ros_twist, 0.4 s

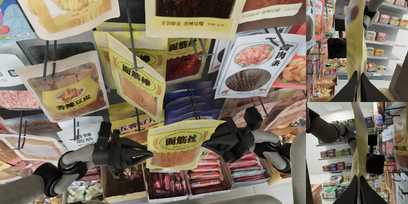R 217 -74 1088, -7 93 37, 98 13 -12, 3. L 217 54 1082, -19 -97 15, -96 22 17, 4. Camera 19 85 1689, 48 -9 -87, -18 -98 0

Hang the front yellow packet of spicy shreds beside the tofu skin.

right_twist: {linear: {x: 0.002, y: -0.001, z: -0.001}, angular: {x: 0.00, y: -0.01, z: 0.01}}
right_gripper: {position: 0.019}
left_twist: {linear: {x: -0.002, y: -0.002, z: 0.002}, angular: {x: 0.00, y: 0.00, z: 0.00}}
left_gripper: {position: 0.000}
